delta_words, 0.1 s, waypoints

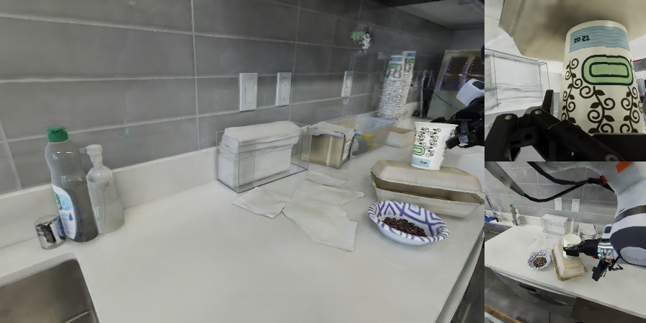R 485 182 625, -86 47 -18, 13 -14 -98, 89. Camera 345, 1 36 93, 100 -2 0

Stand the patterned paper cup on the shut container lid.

R right 39 up 4 away 6 tipaway 0
